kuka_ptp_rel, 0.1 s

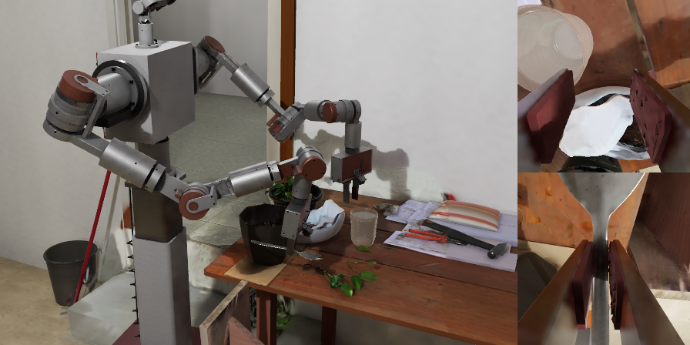R joints 149 -104 -111 -47 15 114 24, 488 -83 117, -14 -1 -99, 5 -100 0, 9. L joints -139 -90 141 -71 -37 103 -19, 600 221 181, 2 0 -100, -50 -86 -1, 34. Camera 944 -1614 940, -32 88 -34, 94 34 0

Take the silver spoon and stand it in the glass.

R: PTP_REL {A1 2.47, A2 -0.83, A3 1.78, A4 3.09, A5 0.31, A6 0.37, A7 2.24}
R: GRIP(0.0)
L: GRIP(34.7)
